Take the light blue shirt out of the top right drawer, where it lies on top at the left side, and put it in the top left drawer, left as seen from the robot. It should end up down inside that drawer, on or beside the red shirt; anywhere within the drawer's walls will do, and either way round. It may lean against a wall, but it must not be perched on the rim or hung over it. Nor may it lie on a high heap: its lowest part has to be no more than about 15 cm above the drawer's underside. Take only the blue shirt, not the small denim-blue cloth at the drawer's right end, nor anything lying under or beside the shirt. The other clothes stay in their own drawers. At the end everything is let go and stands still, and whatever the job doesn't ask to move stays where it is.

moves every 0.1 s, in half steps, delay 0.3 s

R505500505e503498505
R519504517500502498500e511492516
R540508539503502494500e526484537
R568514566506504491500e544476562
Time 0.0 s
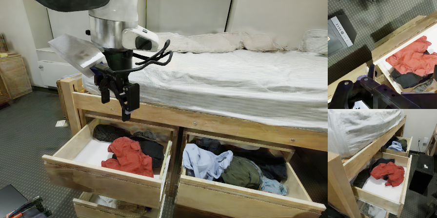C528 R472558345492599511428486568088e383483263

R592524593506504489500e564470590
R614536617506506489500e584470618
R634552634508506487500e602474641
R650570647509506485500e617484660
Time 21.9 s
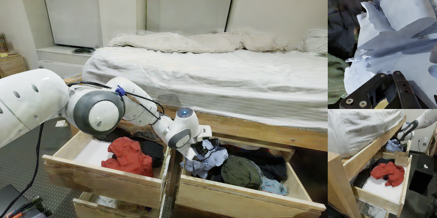C528 R562662425539589526440503580017e453554347

R491452468504512501490
R491454470502510500490
R491460472502508500490
R492466474502508500490
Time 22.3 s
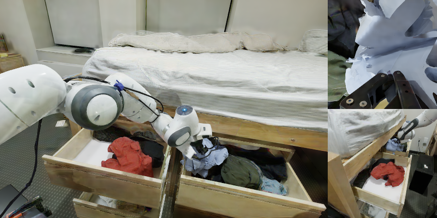C528 R561659424539589525442502581016e453551347

R492470474504506501490
R494470475504506501490
R494472477504506501490
R492476476
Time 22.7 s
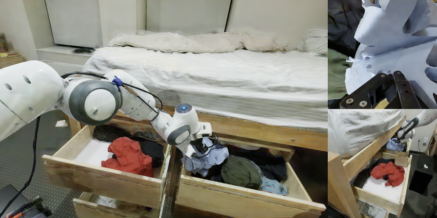C528 R561657423539589524443503582016e452549348

R490488474
R491504472
R492514474
R497518481
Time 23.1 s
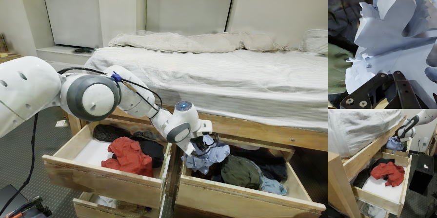C528 R561653424541588526446500584016e451546348

R500516488
R503512496
R504504501
R506502503
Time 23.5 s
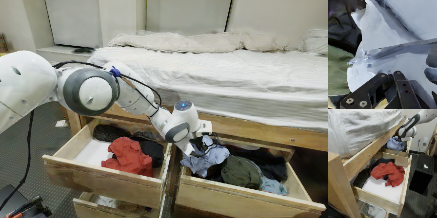C528 R560653421540588525446501584015e451542348

R506502503
R506502503
R506502503
R506502503
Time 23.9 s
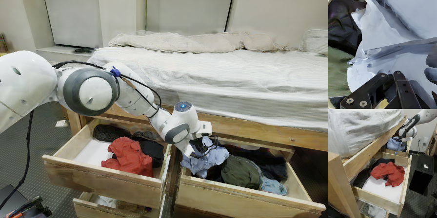C528 R560653420540588524445501584015e451543348

R505502505
R505502505
R505502505
R506502503
R504504503
R504504503
R502504500
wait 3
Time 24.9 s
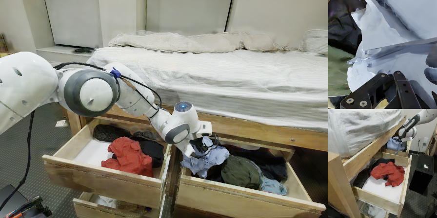C528 R560653420540588525445501584015e451543348

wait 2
R496484489
R493468479
R489442468
R485420457
R475394453
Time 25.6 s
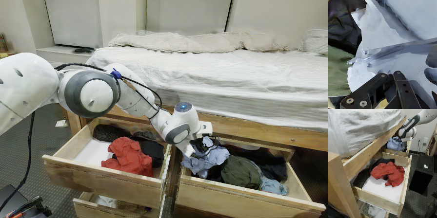C528 R561654420540588525446501584015e451543347

R469376454
R458358459
R451348463497498506490
R423350475495498505490
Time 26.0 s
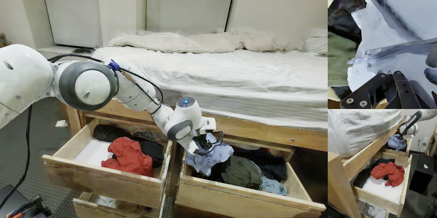C528 R563644417542587525446501584015e450536345

R397360483495498505490
R374402489493498503490
R364438491493498503490
R362466489493500503490
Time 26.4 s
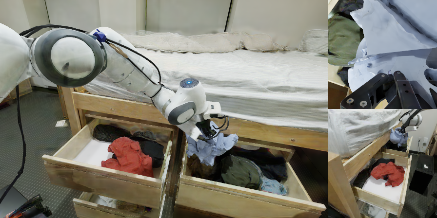C528 R562623416541587526446501584015e445522342

R393482484
R399488485
R403490488
R394492492496502497490
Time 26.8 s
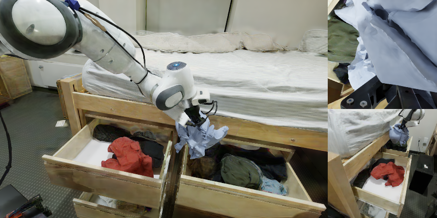C528 R547613418539588525444502583015e435510341

R412490491
R408490495
R406490494499500496490
R395492495
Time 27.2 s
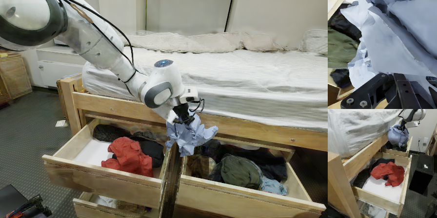C528 R535613420539589523443503582015e428505342

R414492492
R408492495
R406492494
R397492497500500498490
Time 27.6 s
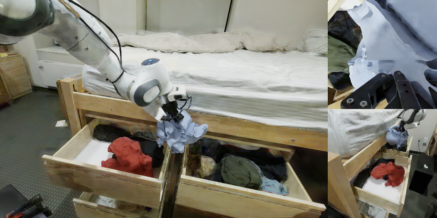C528 R524613422539589522443505582015e421502342

R416492494
R412494495
R410494495
R399496497501500496490
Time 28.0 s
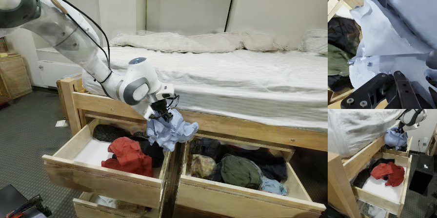C528 R512614425540589521443506582015e414500343

R416494494
R411496497
R409498497
R401498500502498498490
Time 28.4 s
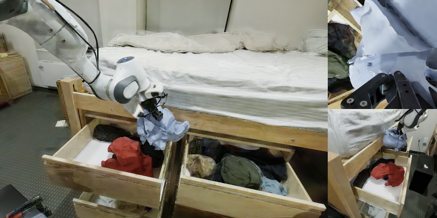C528 R501615427540589521442507581015e407499343

R420498495
R415500498
R413500498502498500490
R405502500
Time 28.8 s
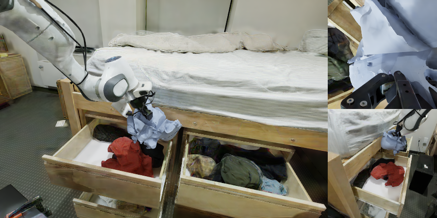C528 R490616430541589520442508581015e400498343

R421500497
R417504496
R416506496500498500490
R407508499
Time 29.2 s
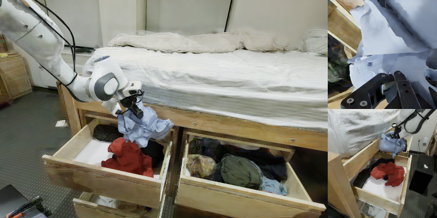C528 R479617432541589520441509580014e394498343

R426506496
R423510497498500500490
R423512497496500497490
R415514502
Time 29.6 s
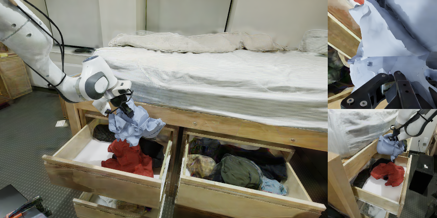C528 R467618435541589521440508580014e388497342

R433512499
R431516501496500497490
R431518501
R422520505497500495490
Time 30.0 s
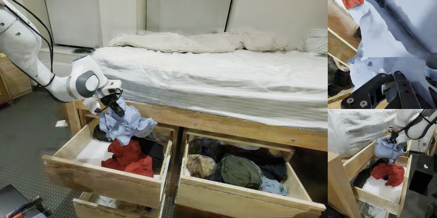C528 R455619437540589521439509579014e382498341

R441514502
R438520506497500495490
R438524510497500495490
R431530515497500495490
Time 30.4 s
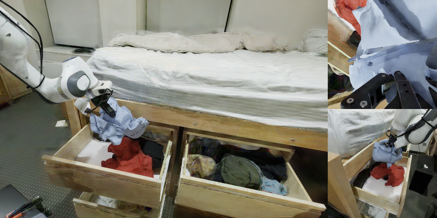C528 R444622439540589520438510578014e376499341

R445524513
R447538515497502495490
R449550516496502497490
R444564521494502497490
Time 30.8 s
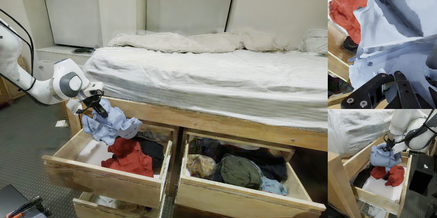C528 R434625441540589520437512577014e371502341

R459552515
R469562515
R479572515498502498490
R481586515
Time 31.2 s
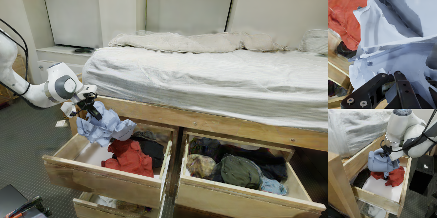C528 R425631444541589518436514576014e367506344

R487570514
R486574512500502500490
R482578509
R477588506502500500490
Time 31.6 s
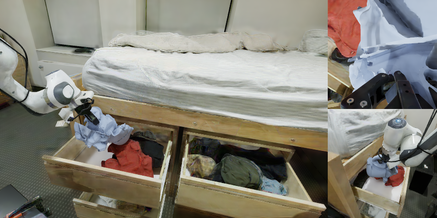C528 R421641445542589516436517575014e363513348

R483570505
R482572499
R483568493
R483566491
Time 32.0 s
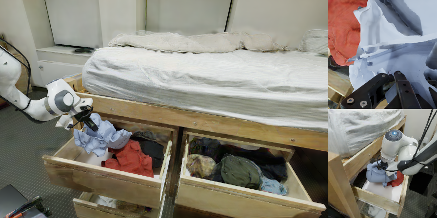C528 R418652446543589515435519574014e362520352

R484562489
R489552490
R491542492
R493534495504502501490
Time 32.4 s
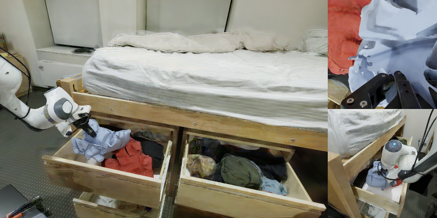C528 R415661445543589515435519573014e359527354

R493528495
R493526495
R493524493
R493524491
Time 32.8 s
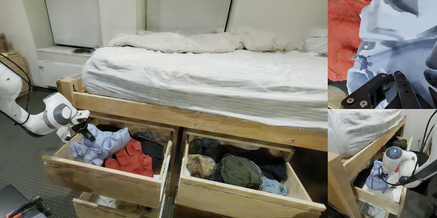C528 R413667444543589515435520573014e358531356

R493526491
R493520491
R495514493
R497510495
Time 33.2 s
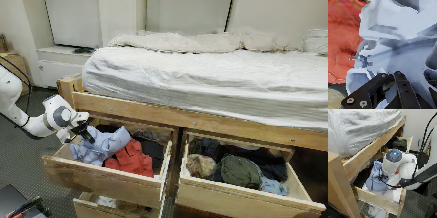C528 R412670443544589515435520573014e357533356

R497506495
R497506495
R499506494
R499504494
